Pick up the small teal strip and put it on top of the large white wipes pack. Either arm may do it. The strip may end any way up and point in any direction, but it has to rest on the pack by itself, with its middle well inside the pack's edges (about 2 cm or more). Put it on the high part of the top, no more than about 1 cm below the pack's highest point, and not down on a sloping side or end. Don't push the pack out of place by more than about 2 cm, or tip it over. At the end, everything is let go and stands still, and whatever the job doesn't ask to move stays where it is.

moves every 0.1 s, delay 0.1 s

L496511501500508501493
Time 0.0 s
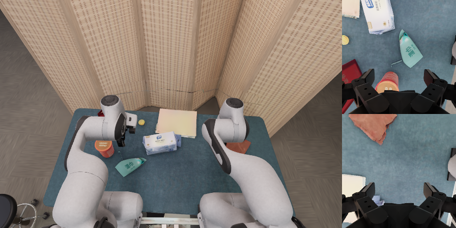C555 R571730366502600497501497400085e570644249 L445728369499600502501502400085e445644250

L492522502501516502493
L488533503501516502488
L487535503501515502492
L490525503501511501495
L491525504501510501492
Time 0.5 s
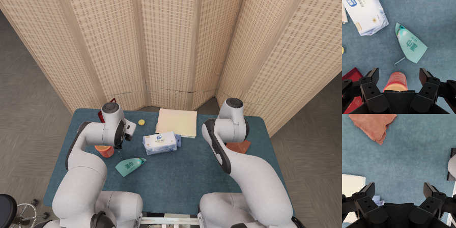C555 R571730366502600497501497400085e570644249 L440742370497600504474503403070e443643254

L489528504501513502492
L490529503501511502495
L490529503501511501493
L489529503501514502493
L490528503501511501493
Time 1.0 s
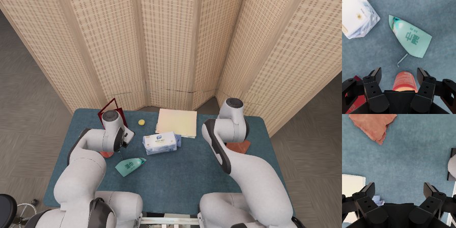C555 R571730366502600497501497400085e570644249 L434756371495600506452503412055e441640262

L491529503501511501493
L490529504501513502493
L490528503501511501495
L491530503501511501492
L490529503501513502492
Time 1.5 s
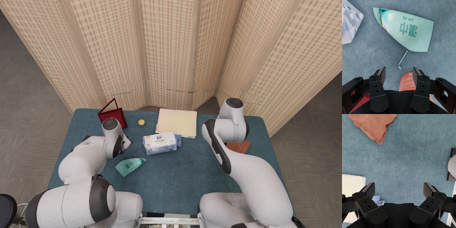C555 R571730366502600497501497400085e570644249 L430770373494599509434503425045e440638276

L492529502501511502495
L494526502501510501500
L495519502501510501500
L495518501501508501500
L497516501501507501500
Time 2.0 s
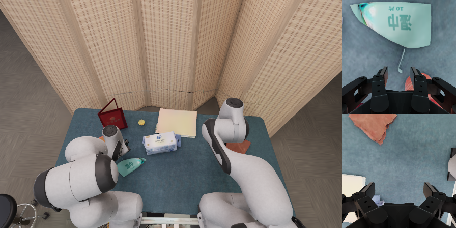C555 R571730366502600497501497400085e570644249 L427783373494599511421502439040e440637291

L498510501500504501500
L498508501500504501500
L498507501501506501500
L498509500501506501500
L498509500500505501500
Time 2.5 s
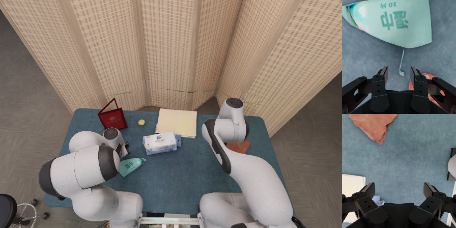C555 R571730366502600497501497400085e570644249 L427788373493599513415501447040e440638298

L499507501500506501500
L499507501501506501500
L499506500501503500500
L498503500
hold
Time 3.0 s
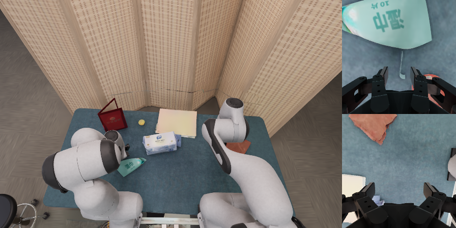C555 R571730366502600497501497400085e570644249 L427790373493599514411500453040e439639303

hold
hold
hold
L499508500
L498515500
L499514500
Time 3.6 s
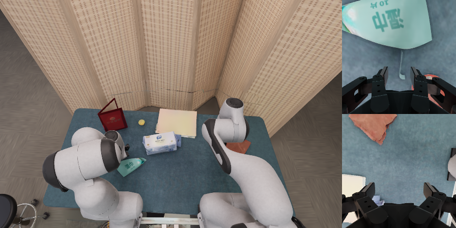C555 R571730366502600497501497400085e570644249 L427793373493599514411500454040e439639305

L498510501
L498507501
L499510500
L500510500
L500507500
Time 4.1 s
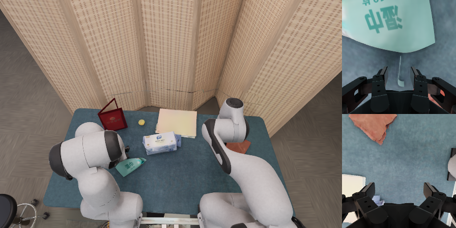C555 R571730366502600497501497400085e570644249 L426798373493599514411500454040e439642314

L499507500
L500506501
L500505501500500500461
L500503500500500500461
L500502500500500500464
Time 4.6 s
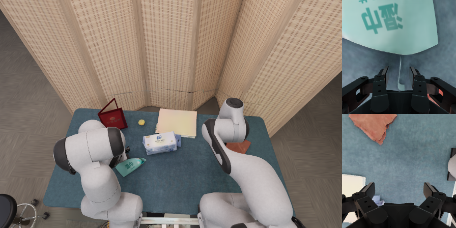C555 R571730366502600497501497400085e570644249 L426800373493599514411500454027e440644318

L500501500500500500474
L500501500500500500483
L500501500500500500493
hold
hold
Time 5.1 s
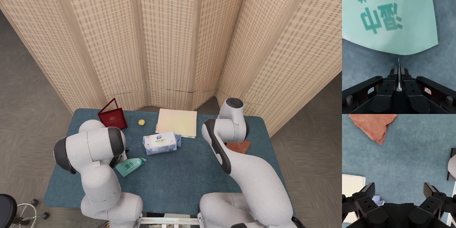C555 R571730366502600497501497400085e570644249 L426800373493599514411500454003e440644317

hold
L500493500
L500485500
L501472500
L501466499
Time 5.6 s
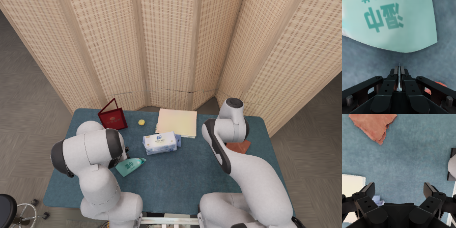C555 R571730366502600497501497400085e570644249 L426795374493599514411500453003e439641309

L509461499
L513459502
L517463503
L517470503
L511486501
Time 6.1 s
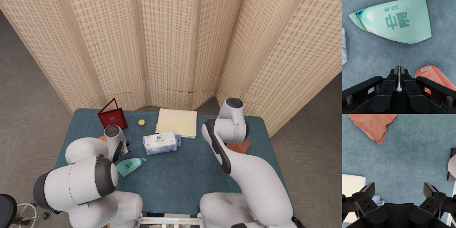C555 R571730366502600497501497400085e570644249 L432777375493599514411500454003e440637286

L504495500
L499501498
hold
hold
hold
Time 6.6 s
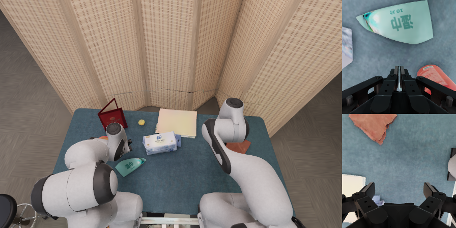C555 R571730366502600497501497400085e570644249 L433776376493599513411500454003e440637283

hold
hold
L512495504
L524490508
L534487510
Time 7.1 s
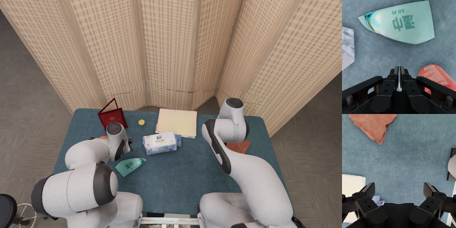C555 R571730366502600497501497400085e570644249 L438774377494599514411501454003e441637282

L533487510
L527490508
L528492509
L531493510
L534493511
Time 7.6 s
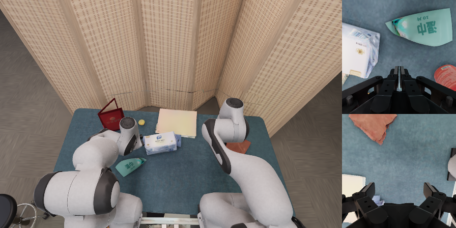C555 R571730366502600497501497400085e570644249 L454768382494599514411501454003e443637282

L533495511
L532496511
L533497511
L534499511
L534500511
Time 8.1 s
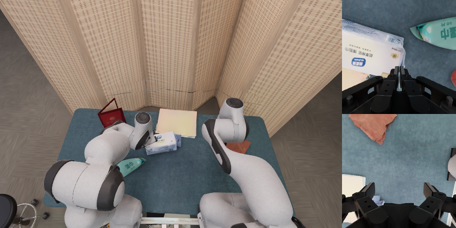C555 R571730366502600497501497400085e570644249 L471766387494599514411501454003e447637288

L533502511
L532505511
L528507510
L523508508
L513504506
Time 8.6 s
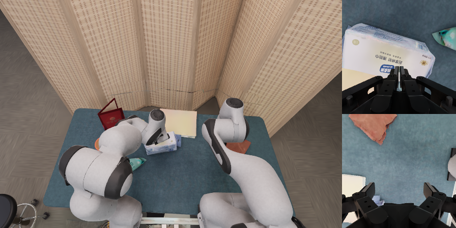C555 R571730366502600497501497400085e570644249 L487768391494599513411501454003e451638297

L508507504
L507510503
L508512504
L507509504
L505506503
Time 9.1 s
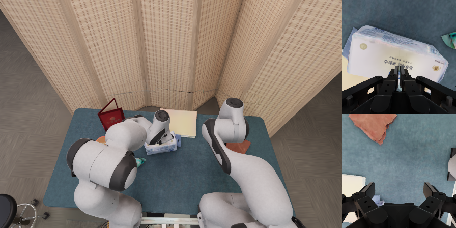C555 R571730366502600497501497400085e570644249 L491773393494599513411500454003e453639303

L503507502
L502508502
L500508502
L500507502
L500504501
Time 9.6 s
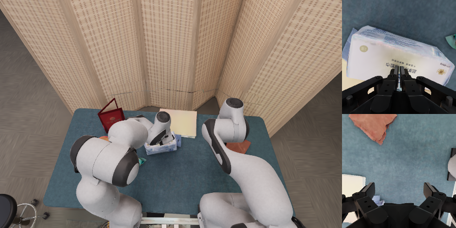C555 R571730366502600497501497400085e570644249 L492776393494599513411500454003e454640305

L500502501
hold
hold
L500499501500500501529
L500499501500500500529
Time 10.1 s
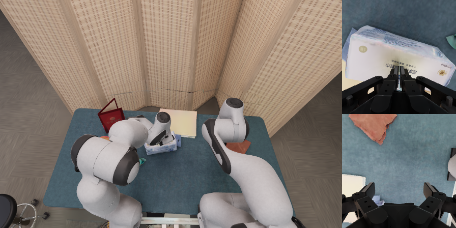C555 R571730366502600497501497400085e570644249 L492776393493599514411500454006e454640305

L500496500500500500526
L501493499500500500517
L502480496500500500508
L502470494
L502464493
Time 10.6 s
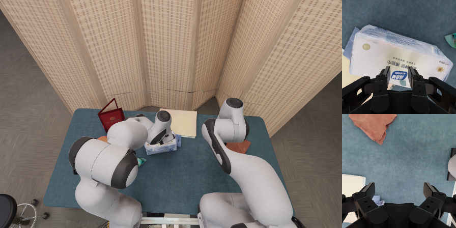C555 R571730366502600497501497400085e570644249 L492769393493599514411501453032e453639301

L502465493
L503468494
L503469495
L502483496
L501496497
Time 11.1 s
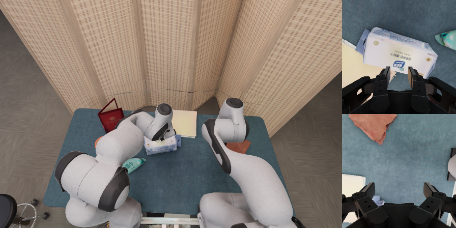C555 R571730366502600497501497400085e570644249 L493753390493599514412500453032e450637289

L500503499
hold
hold
hold
hold
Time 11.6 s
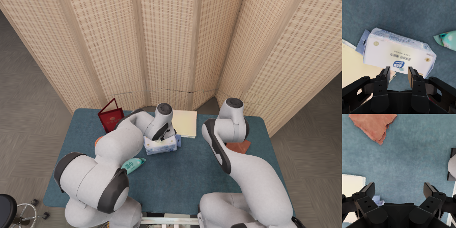C555 R571730366502600497501497400085e570644249 L493754390493599514411500454032e449637289

hold
hold
hold
hold
hold
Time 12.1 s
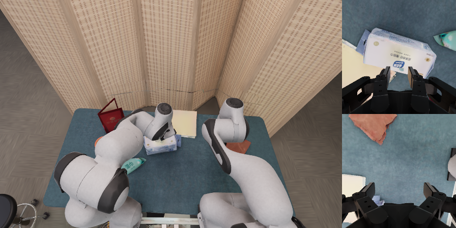C555 R571730366502600497501497400085e570644249 L493754390493599514411500454032e449637289

hold
hold
hold
hold
hold
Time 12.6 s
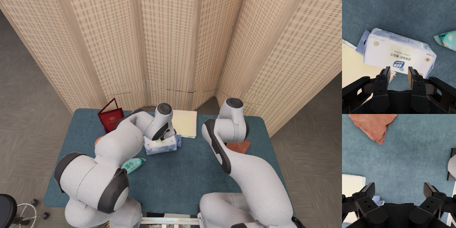C555 R571730366502600497501497400085e570644249 L493754390493599514411500454032e449637288

done
